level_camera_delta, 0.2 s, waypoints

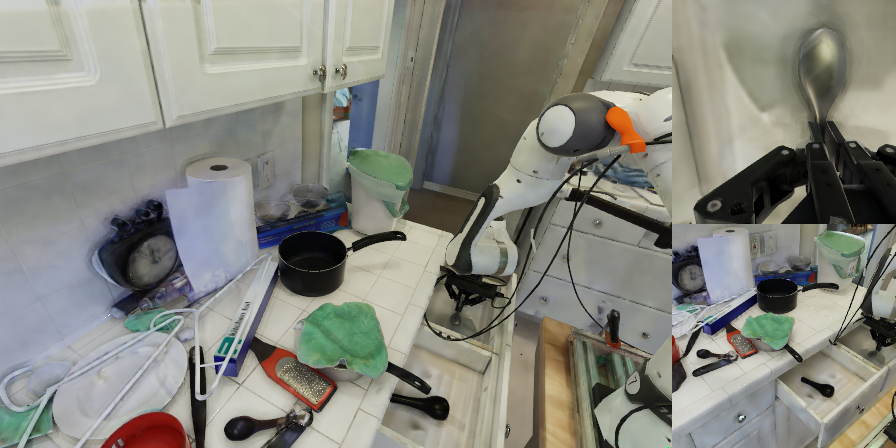R 455 764 780, 0 100 -1, -87 0 49, 9. Camera 598, 3 52 86, 100 -6 0

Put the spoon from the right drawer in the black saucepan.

R505437497500496499492
